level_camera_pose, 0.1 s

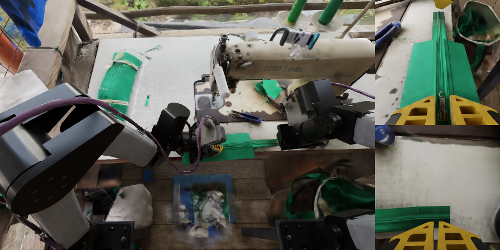R 288 538 234, -2 97 26, 100 -1 9, 0. L 90 537 216, 89 44 9, 10 0 -99, 8. Camera 566, 0 88 47, 100 0 0
R572634308498597526600499509000 L523634304589544509510500401008

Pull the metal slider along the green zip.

R573624307498596526600500509024 L520632304586551509511499401006
